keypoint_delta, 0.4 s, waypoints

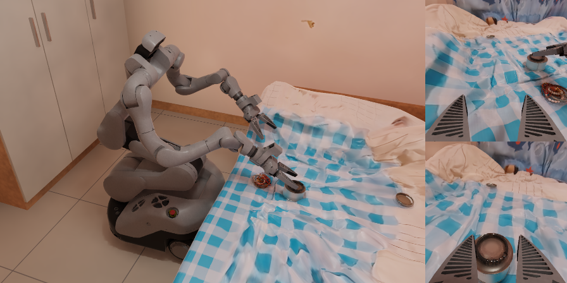R 383 1172 1390, 82 56 -16, -14 -8 -99, 88. L 300 1134 1744, 63 60 -49, -61 0 -79, 119. Base. Camera 1274, 0 56 83, 100 0 0

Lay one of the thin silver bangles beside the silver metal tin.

R361536555515489475474505475 L500500500500500500500500500 B500500500
